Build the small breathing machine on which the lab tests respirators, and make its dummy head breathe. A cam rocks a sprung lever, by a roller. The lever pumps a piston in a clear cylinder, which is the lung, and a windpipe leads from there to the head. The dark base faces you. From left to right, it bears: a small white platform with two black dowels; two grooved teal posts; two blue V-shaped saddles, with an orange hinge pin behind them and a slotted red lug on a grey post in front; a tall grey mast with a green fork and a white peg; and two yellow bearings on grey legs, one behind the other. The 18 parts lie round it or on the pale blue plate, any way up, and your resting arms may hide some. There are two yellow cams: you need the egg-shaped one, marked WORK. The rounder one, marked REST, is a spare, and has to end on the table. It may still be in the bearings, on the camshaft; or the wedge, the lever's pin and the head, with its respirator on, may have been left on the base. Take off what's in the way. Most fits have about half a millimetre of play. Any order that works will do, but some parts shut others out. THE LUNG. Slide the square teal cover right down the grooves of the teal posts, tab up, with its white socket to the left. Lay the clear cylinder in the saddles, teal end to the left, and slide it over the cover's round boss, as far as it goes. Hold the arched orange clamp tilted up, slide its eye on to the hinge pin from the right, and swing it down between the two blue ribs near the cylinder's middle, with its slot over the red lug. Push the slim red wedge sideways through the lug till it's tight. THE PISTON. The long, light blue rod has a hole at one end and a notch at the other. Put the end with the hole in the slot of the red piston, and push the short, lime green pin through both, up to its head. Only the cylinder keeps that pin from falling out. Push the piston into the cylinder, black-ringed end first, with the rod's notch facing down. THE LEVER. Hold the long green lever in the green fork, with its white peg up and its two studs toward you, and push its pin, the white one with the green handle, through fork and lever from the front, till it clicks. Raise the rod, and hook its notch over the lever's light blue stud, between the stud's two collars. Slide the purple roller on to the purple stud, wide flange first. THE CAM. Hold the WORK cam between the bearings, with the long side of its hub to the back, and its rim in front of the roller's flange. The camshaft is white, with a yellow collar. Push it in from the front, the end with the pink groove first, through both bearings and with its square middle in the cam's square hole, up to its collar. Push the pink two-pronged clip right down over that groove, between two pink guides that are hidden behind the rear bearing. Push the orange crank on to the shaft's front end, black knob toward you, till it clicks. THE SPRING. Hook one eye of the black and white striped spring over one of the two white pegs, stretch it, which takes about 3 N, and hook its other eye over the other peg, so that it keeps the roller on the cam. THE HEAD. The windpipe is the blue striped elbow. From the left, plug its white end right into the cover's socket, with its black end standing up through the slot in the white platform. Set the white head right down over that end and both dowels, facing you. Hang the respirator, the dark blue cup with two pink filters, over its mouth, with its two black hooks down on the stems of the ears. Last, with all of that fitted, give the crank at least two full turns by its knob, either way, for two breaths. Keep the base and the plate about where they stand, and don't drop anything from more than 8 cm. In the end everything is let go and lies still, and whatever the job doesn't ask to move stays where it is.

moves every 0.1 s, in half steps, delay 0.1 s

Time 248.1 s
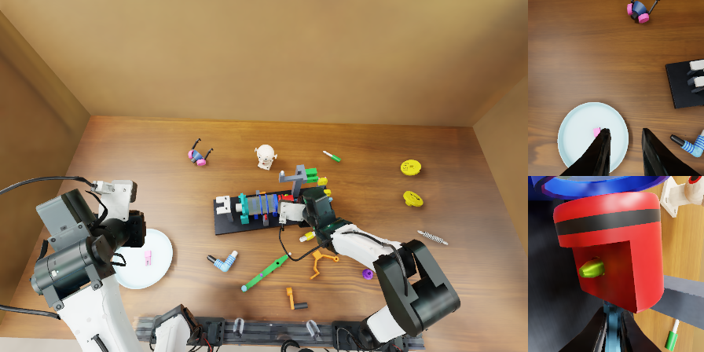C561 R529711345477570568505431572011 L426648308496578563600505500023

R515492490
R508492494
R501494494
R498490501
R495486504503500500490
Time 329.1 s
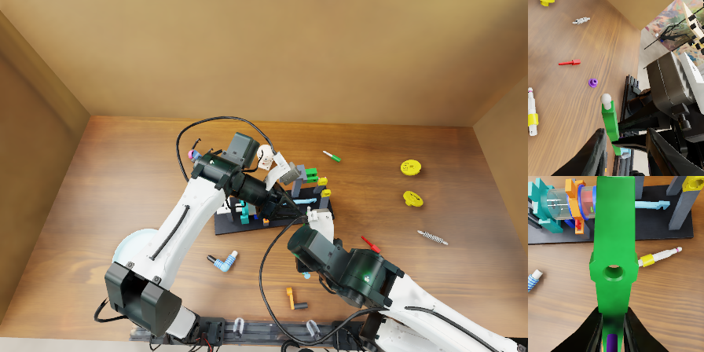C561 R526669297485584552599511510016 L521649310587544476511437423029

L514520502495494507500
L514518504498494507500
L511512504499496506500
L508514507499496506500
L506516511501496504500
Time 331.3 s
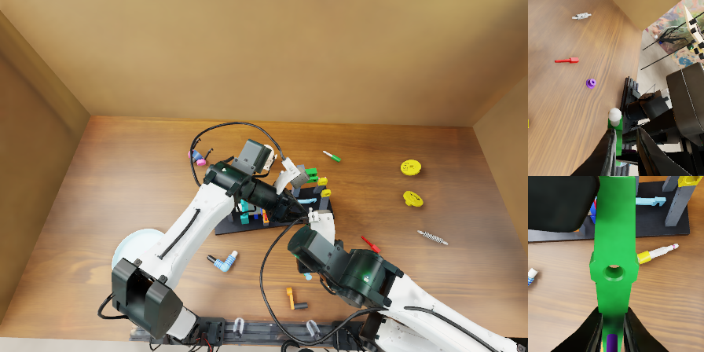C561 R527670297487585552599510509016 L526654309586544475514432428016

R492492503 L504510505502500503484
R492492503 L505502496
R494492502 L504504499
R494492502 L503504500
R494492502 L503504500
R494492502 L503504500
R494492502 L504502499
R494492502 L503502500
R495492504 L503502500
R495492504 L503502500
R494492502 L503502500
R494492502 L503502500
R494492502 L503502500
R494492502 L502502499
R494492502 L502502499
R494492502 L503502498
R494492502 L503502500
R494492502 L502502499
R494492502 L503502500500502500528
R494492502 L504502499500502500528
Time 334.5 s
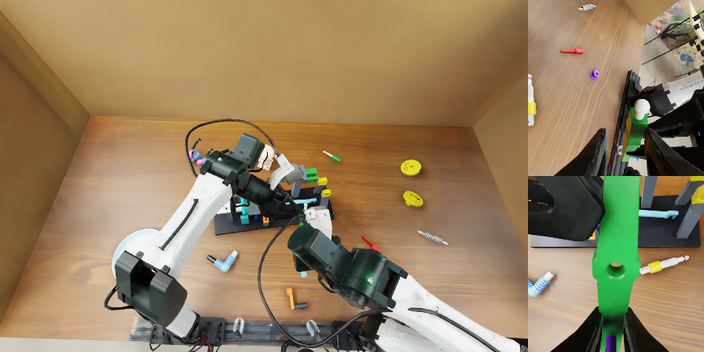C561 R524666298481582554598513515016 L521654312584547474517431429027

R516520498496508495490 L475462517511498491500
R510512500498506497490 L473466514508498491500
R507506502 L472470512508498491500
R505502503 L472470512508498491500
R504502502 L477468513510498490500
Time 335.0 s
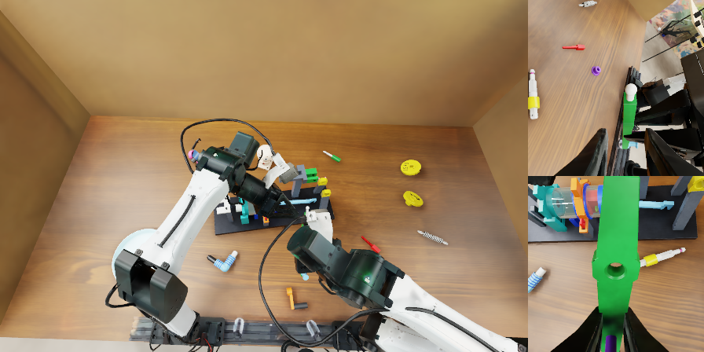C561 R525669297484584552599512512016 L518654311583548472517431430027

R504502502 L482464516511496488500
R504500502 L485464517511496488500
L486462514510496490500
L484462515508494488500
L485464517508494488500
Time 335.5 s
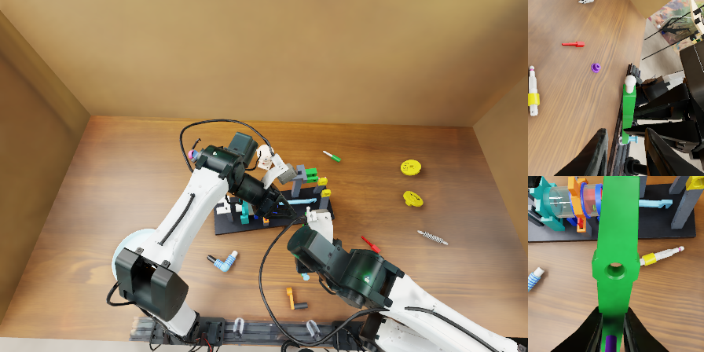C561 R526669297484584552599511512016 L517654312583548473517431429027

L489468509507496489500
L496474501507500492500
L498480497505500493500
L498486497505500496500
L496490495
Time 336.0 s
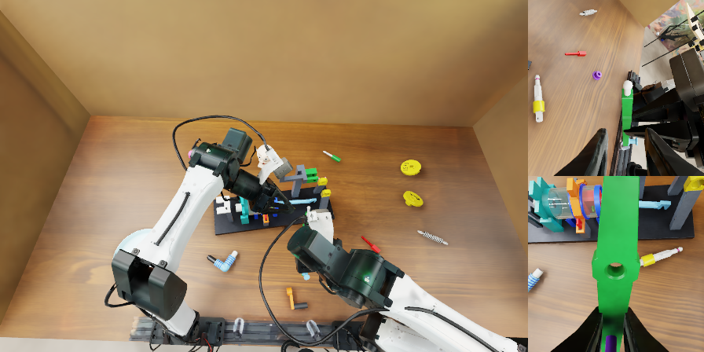C561 R526669297485584552599511511016 L516651314586545475515432428027

L498494497
hold
hold
hold
L517518489492502503500
L531534481488504504500
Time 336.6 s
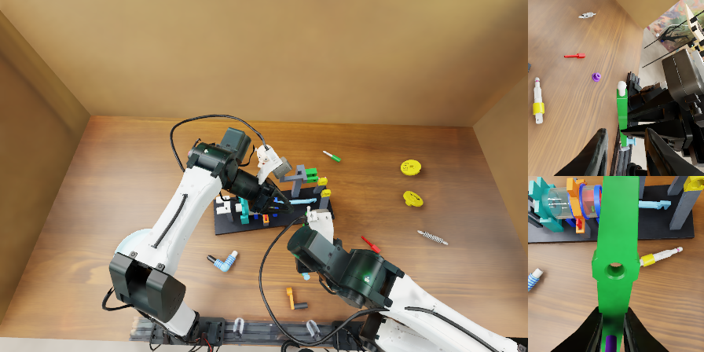C561 R526669297485584552599511511016 L516650313586545476515433427027

L533542477482504506500
L533536464482504506500
L530520466488502504500
L528516468491500505500
L525518470492500506500
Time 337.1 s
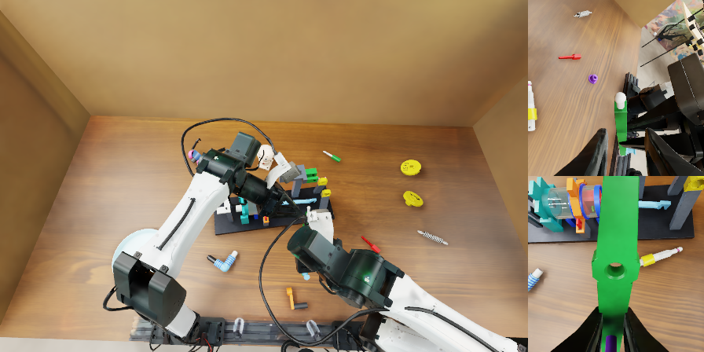C561 R526669297485584552599511511016 L521652311586544474512433427027

L523528474489500509500
L519536479487500510500
L513536484487498510500
L511534491490498510500
L512530498492498509500
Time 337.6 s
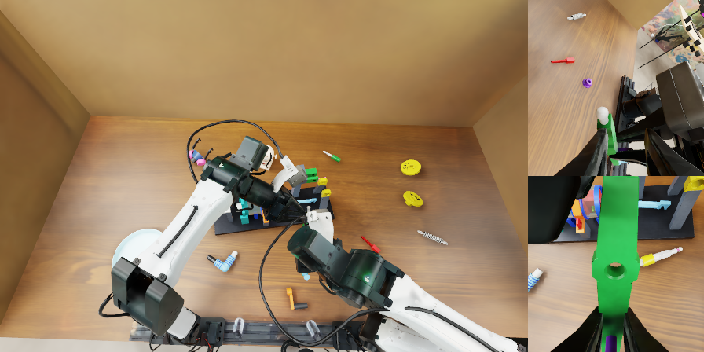C561 R526669297485584552599511511016 L524652309586543473512432428027

L512530503493498508500
L515532506493500508500
L512532503492500509500
L512532503492500509493
L512532503492500509493
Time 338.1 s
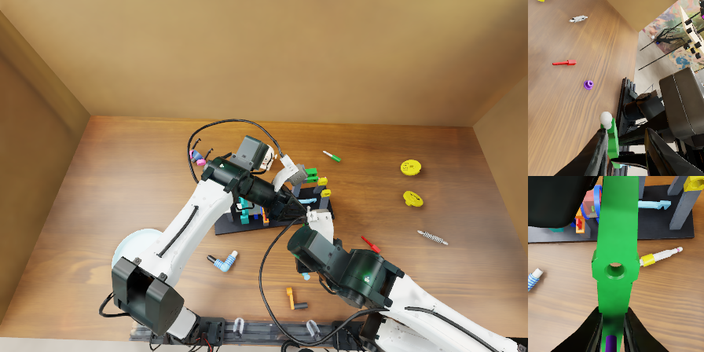C561 R526669297485584552599511511016 L525652310587543474512432428026

L511532501492500509500
L511532501492500509500
L511532501492500509500
L511528501493500508500
R494498502 L508522501495500507494
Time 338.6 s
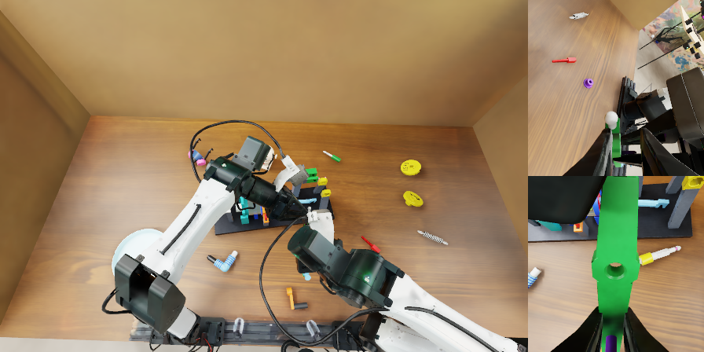C561 R527669297486584552599510510016 L526654310586543473513430429021

R494498502 L506518498497500505494
R494496502 L505514496
R492496503 L503510495
R492498503 L503510495
R494498502 L502510496
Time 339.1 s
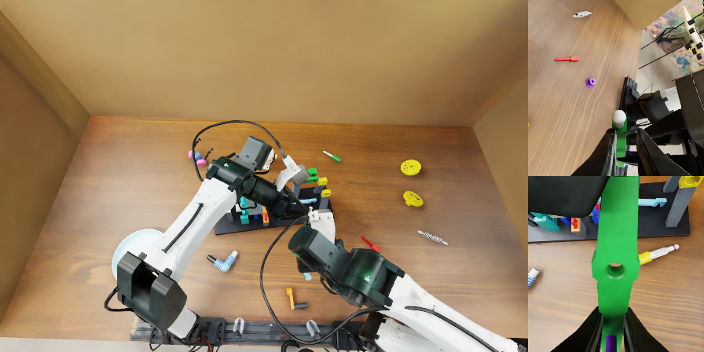C561 R527669297486585552599510510016 L526654311586544474514430430016

R494498502 L502510496498502501484
R494496502 L502508496498502501484
R494496502 L503504490
R493494501 L501506494
R493494501 L501506494
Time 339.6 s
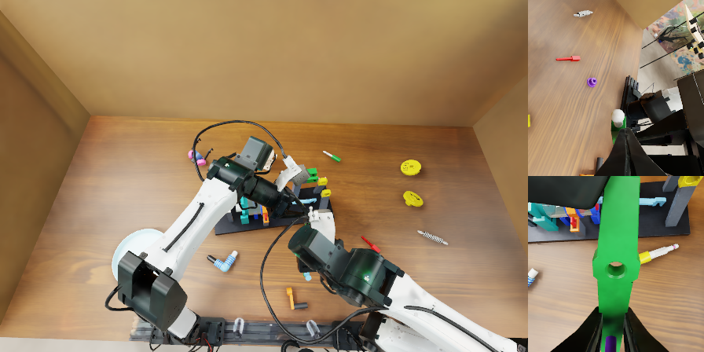C561 R527670297487585551599510509017 L526655311586545474515431429000

R493494501 L501506494
R493496501 L501506494
R493496501 L501506494
R493496501 L501506494
R494496502 L501506494
R494496502 L501506494
R493496501 L501506494
R496496501 L501506494
R496496501 L501506494
R494496499 L501506494
R493496501 L501506494
R496496501 L501506494
R496496501 L501506494
R496496501 L501506494
R496496501 L501506494497502500528
R494496502 L501506494497502500528
R494496499 L499508496498500501518
R493496498 L499510498
R495496497 L499510498
R495496497 L499510498
R495496497 L486502508
R495496497 L475494517501498502500
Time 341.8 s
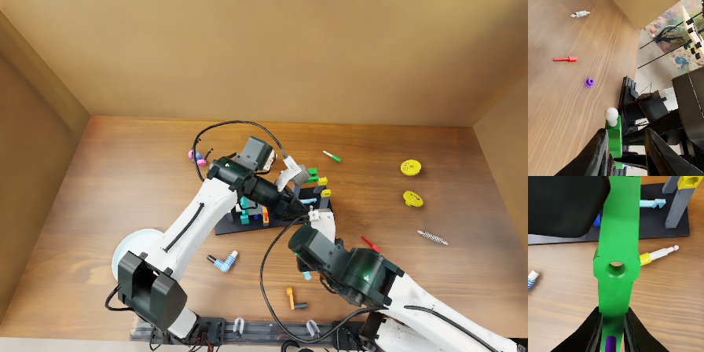C561 R527670297487584552599510509017 L526654311586544473514430430027

R496496498 L466488522
L464484526508498497500
R512504496496504498490 L464476529511498494500
R518516494492508496490 L463454534517496489500
R518516494492508496490 L465450533520496487500
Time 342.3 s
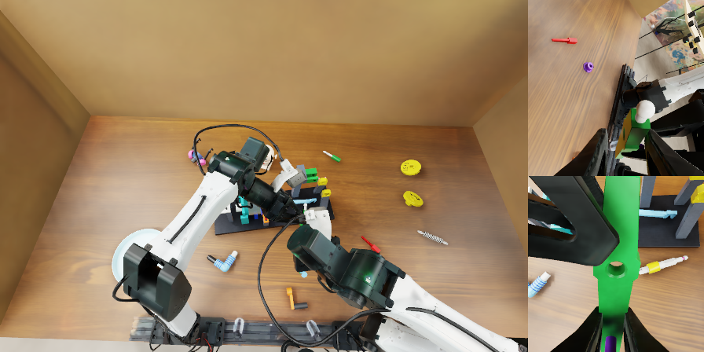C561 R524667298482582554598512515017 L523657310583547468517426435028

R513512497493508498490 L471456528517496486500
R509510498496508501490 L471462525514496489500
R504508499497506500490 L472460522511496488500
R504508499 L469460522511496488500
R504508499 L469460522511496488500
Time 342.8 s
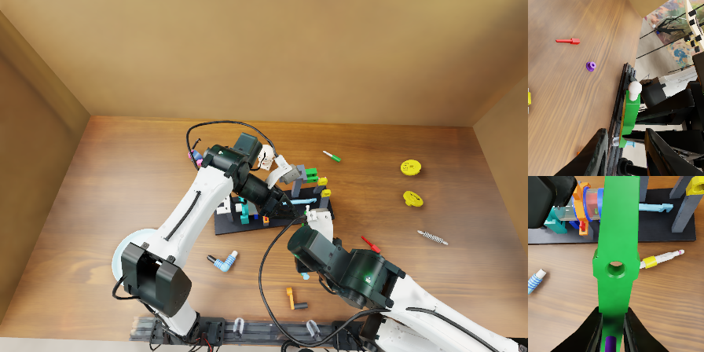C561 R526668297484583553599512512017 L519655311582547468517427434028

R503508500 L476460521513496487500
R503508500 L482462522516496488500
R503508500 L485462520513494487500
R503506500 L485464520511494488500
R503506500 L485464520511494488500
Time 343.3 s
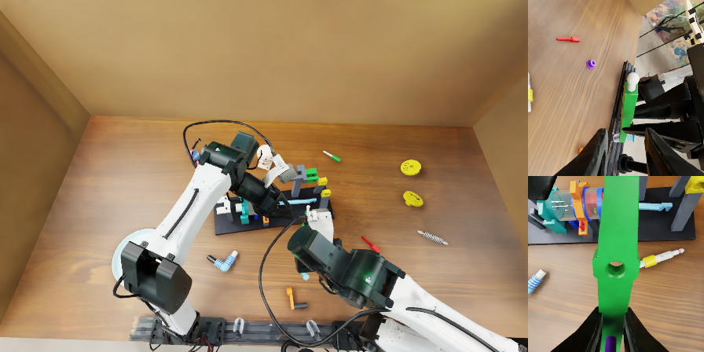C561 R526668297484584553599512511017 L518655311582548468516427433028

R503504500 L485464520511494488500
R501504502 L488468514510496490500
R500502500 L494474505505498491500
L497480500505500493500
L498486497
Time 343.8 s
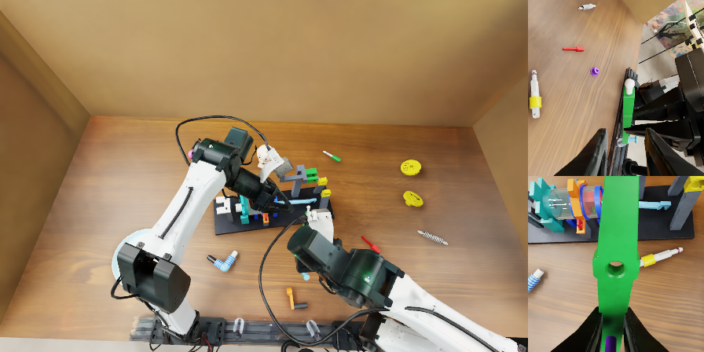C561 R526669297485584552599511511016 L516652314585545472515429431028

L498488497
L498492497
L498494497
hold
hold
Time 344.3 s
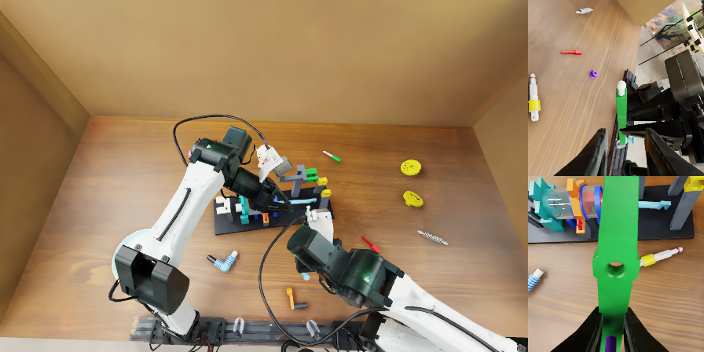C561 R526669297485584552599511511016 L516650314585545472514430430028

hold
hold
L518508484497502500500
L531514468494504499500
L527516463491502502500
L530524464484502505500
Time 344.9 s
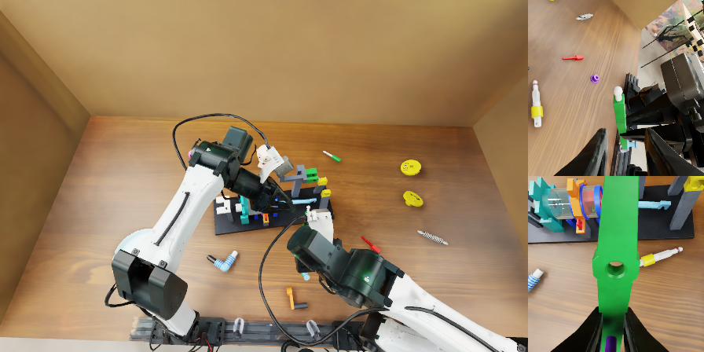C561 R526669297485584552599511511016 L518650312586544474512433427028

L530532476485500507500
L532538480485500507500
L528538478485500510500
L524534479486500508500
L522530480489500509500
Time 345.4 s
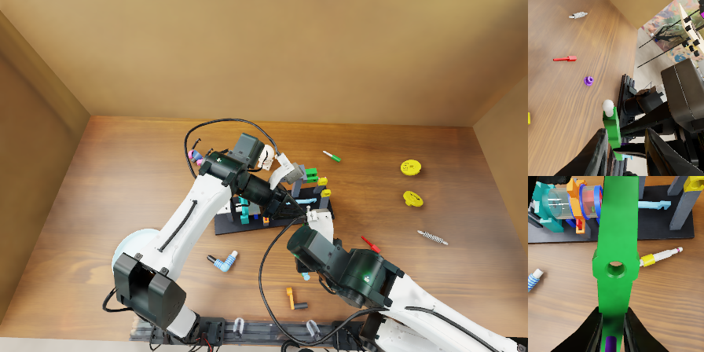C561 R526669297485584552599511511016 L523652310586543472511431428028

L515528483489500509500
L511528488489498509500
L512528498492498509500
L513528500492498509500
L514528504493500508500
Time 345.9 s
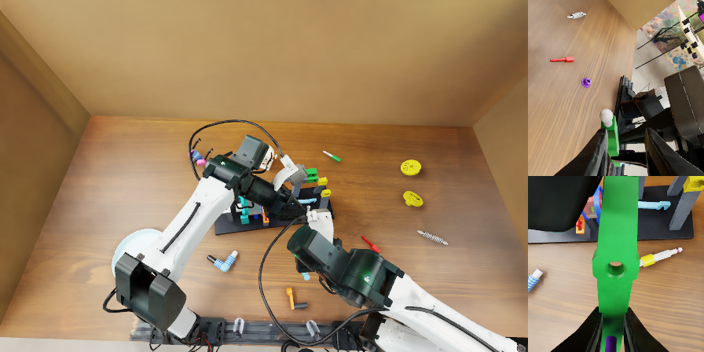C561 R526669297485584552599511511016 L525652310586542472512430430028

L514530504493500508500
L512530503493500508493
L512530503493500508493
L512530503493500508500
L511530501493500508500
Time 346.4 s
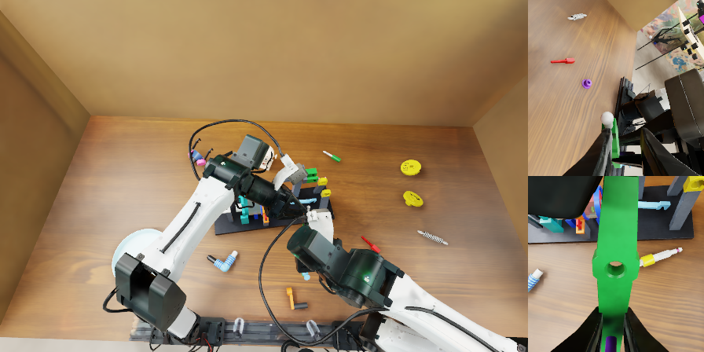C561 R526669297485584552599511511016 L525652310587542473512430430022

L511530501492500509500
L510528500493500508500
R497498502 L507524499495500507494
R495494504 L504518499497500505494
R494494502 L502516496
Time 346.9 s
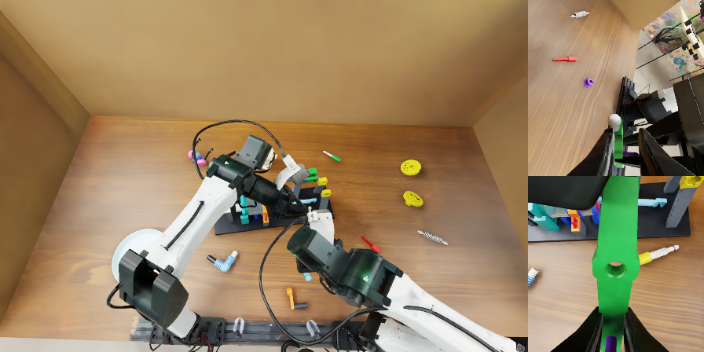C561 R527670297487585552599509510016 L526654311586543473514429431016

R494494502 L503512495
R494494502 L502512493
R494492502 L502512493
R494492502 L501510494497502502484
R494492502 L502508496498502501484
R492490503 L504500492
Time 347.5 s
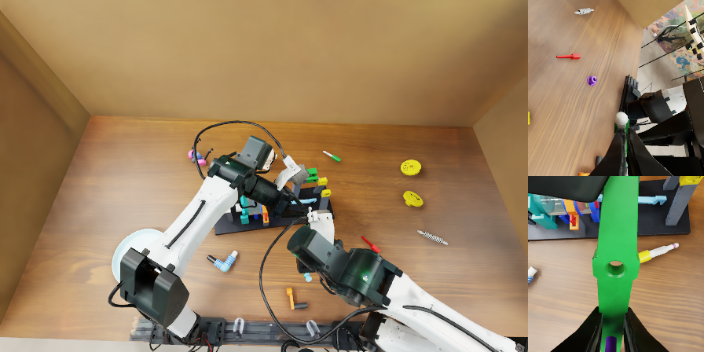C561 R527671297487585551599509509017 L526656311585544473515429431000

R492488503 L501502494
R492490503 L501502494
R494490502 L502502496
R494490502 L502502496
R494490502 L502500496
R494490502 L502500496
R494490502 L502500496
R494490502 L502500496
R495490504 L502500496
R494490502 L502500496
R494490502 L502500496
R495490504 L502500496
R495490504 L502500496
R494490502 L502502496
R494490502 L502500496
R494490502 L502500496
R494490502 L502500496499502498528
R494490502 L502500496499502498528
R494490502 L500504497500502500518
R494492499 L500506500
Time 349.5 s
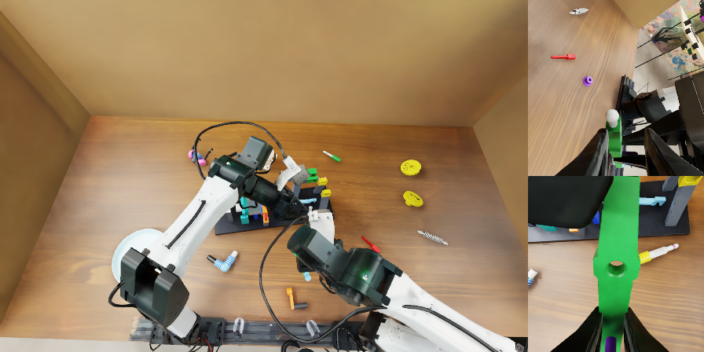C561 R527670297487585551599510509017 L526655311586543472514428432027

R494492499 L500506500
R494492499 L500506500
R494492499 L487498510501500502500
R494492499 L475490520503498500500
R496492501 L469484525506498498500
R501492502 L467480529509498498500
R516506495498506497490 L465470533513496494500
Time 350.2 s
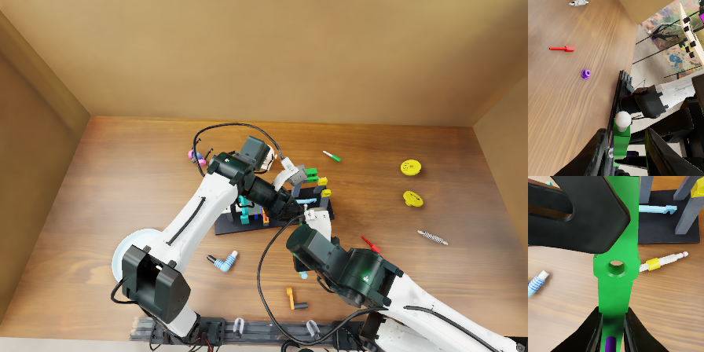C561 R523666298480581555598514515017 L524658309583544466516423438028

R524528491491508492490 L464452539521494488500
R522528493491508492490 L464450541521494488500
R518526494491508495490 L469454538520494489500
R513522497493508498490 L472456532520494489500
R509518498496506498490 L471456528517496492500
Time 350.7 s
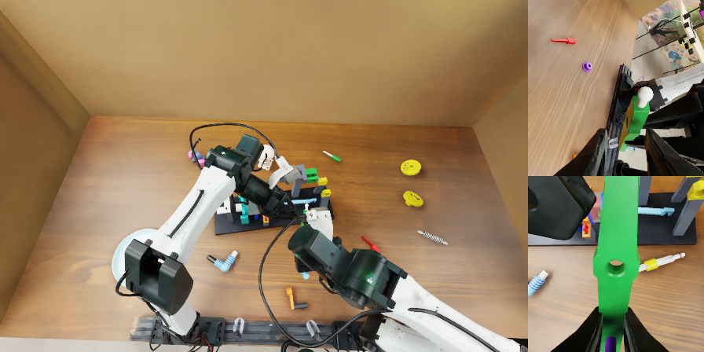C561 R525668297483583553598512513017 L520656311583545467515425436028

R506512498 L468456528514496492500
R503506500 L470456529518494491500
L475460530520494489500
L480460526518494491500
L481460525517494489500
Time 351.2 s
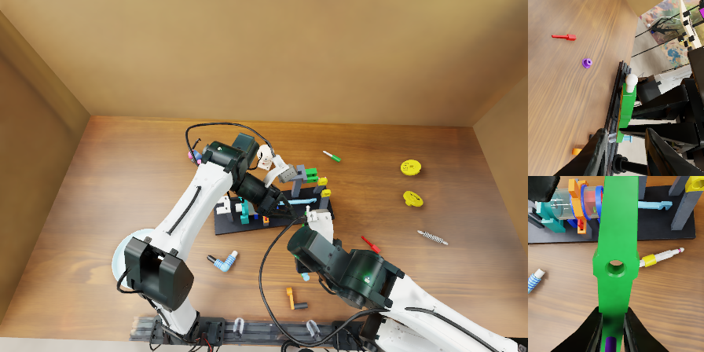C561 R526669297484584553599511511016 L518656311582545466515424437028

L483462526515494490500
L483462526515492490500
L484462528515492490500
L486468518512494493500
L493474508509498493500
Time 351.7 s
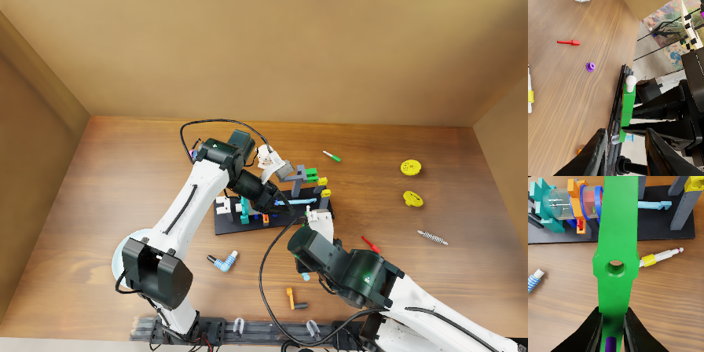C561 R526669297484584552599511511016 L516654314584545469516426435028

L497482500506500495500
L498486497
L499486496
L499488496
L500490497
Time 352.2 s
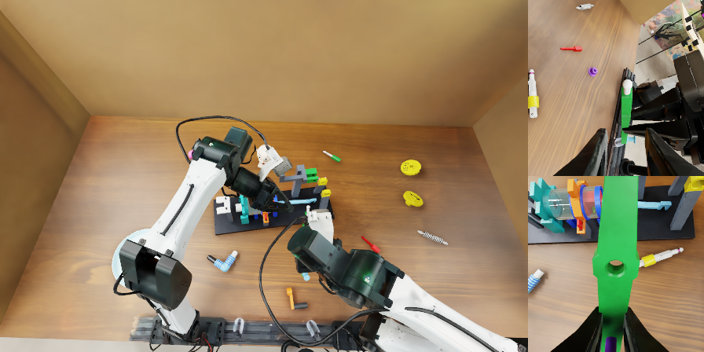C561 R526669297484584553599511511016 L516651314585544471514428432028

L499496498
hold
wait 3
L516506482499502498500
L531510465499504498500
L535518460491504502500
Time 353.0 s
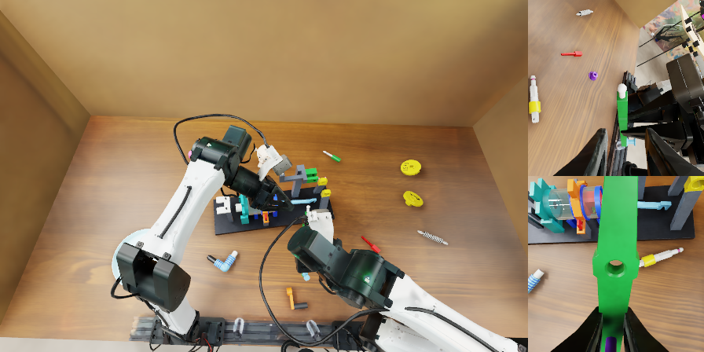C561 R526669297485584553599511511016 L516650315586544473513431429028

L537528460484504505500
L533536474482500506500
L528540478483498508500
L525534477485498510500
L523530477486500508500
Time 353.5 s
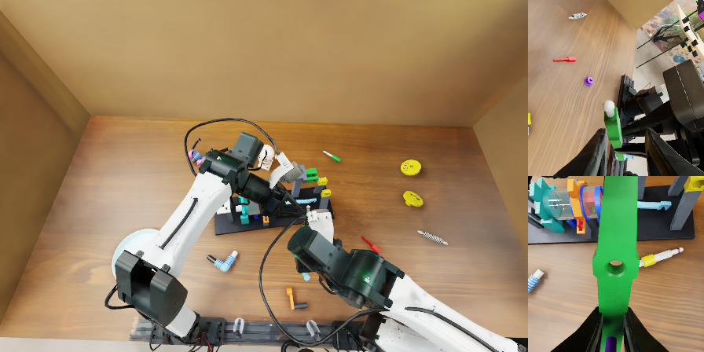C561 R526669297485584553599511511016 L523652311586542472511430429028

L521532478487500510500
L518534481487500510500
L516532488489498509500
L515530496492498509500
R496498498 L516532498489500509500
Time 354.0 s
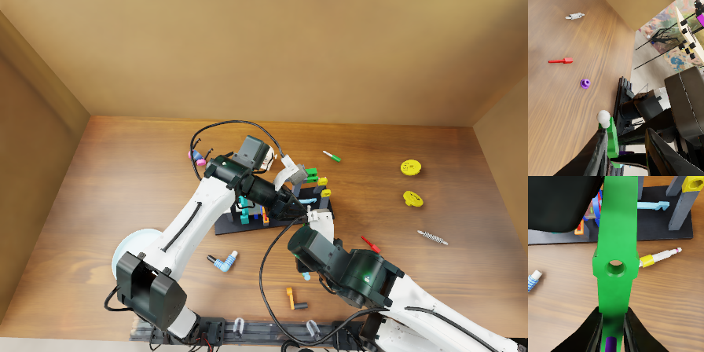C561 R526669297485584553599511510016 L525653310587541472511429430028

R496498498 L517534502489500509500
R498498497 L517534502492500509500
L516534500492502509500
L514534499492502509500
L514534499492502509500
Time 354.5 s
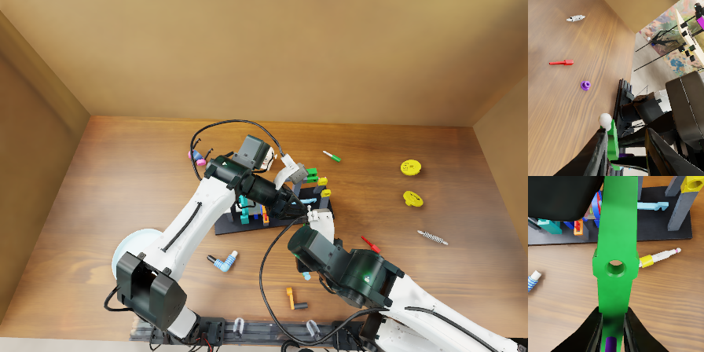C561 R527669297486584553599511510016 L526653311587541473511429430028

L514534499492502509500
L514534499492502509500
R496498501 L512530498493502508500
R491496502 L510524497495500507500
R491494502 L508518497497500505500
R491492502 L505518496497500505500
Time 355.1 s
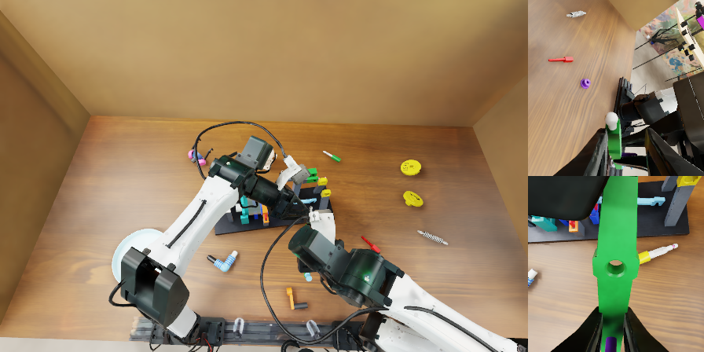C561 R528670297487585552599510508016 L527655311586541471512427432028

R490492500501494502490 L502518496497502505500
R490492500501494502490 L502518496
R491492502501494502490 L503516498
R491490502502494503490 L503514498
R505500496 L496500501
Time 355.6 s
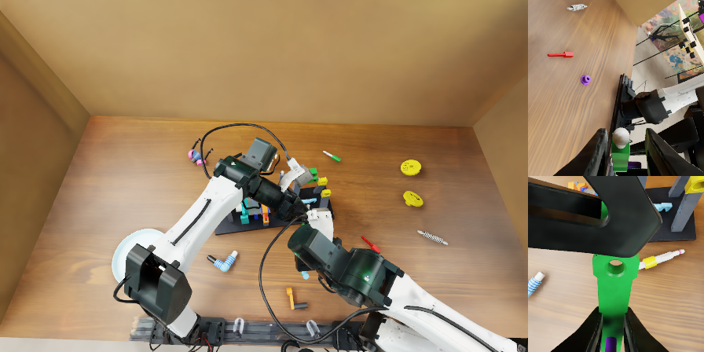C561 R526669298484583553599512511016 L529658310585543469513426434028

R508502497 L490486503505498496500
R508502497 L490486503505498496500
R508500497 L491486502
R504500499 L493486501
L493486501
